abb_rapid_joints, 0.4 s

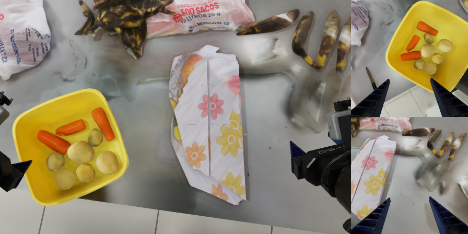R joints 37 -104 -56 -140 -87 52 -55, 365 -259 155, 59 23 -78, 36 -93 0, 75. L joints 89 92 112 -141 112 64 78, 271 293 163, 36 -17 -92, -48 -88 -3, 79. Camera 207 -21 838, 24 3 -97, 13 -99 0
T_ROB_R: MoveAbsJ [37.5,-103.8,-55.8,-140.2,-86.8,52.2,-54.8], vmax, fine, tool0;
T_ROB_R: g_MoveTo 74.8;
T_ROB_L: MoveAbsJ [88.9,92.5,111.7,-141.1,111.5,64.1,78.3], vmax, fine, tool0;
T_ROB_L: g_MoveTo 78.8;

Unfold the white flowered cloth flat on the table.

T_ROB_R: MoveAbsJ [37.4,-143.8,-60.6,-129.1,-97.1,47.8,-33.2], vmax, fine, tool0;
T_ROB_R: g_MoveTo 49.0;
T_ROB_L: MoveAbsJ [83.8,137.0,117.6,-122.6,109.8,93.2,58.4], vmax, fine, tool0;
T_ROB_L: g_MoveTo 62.4;
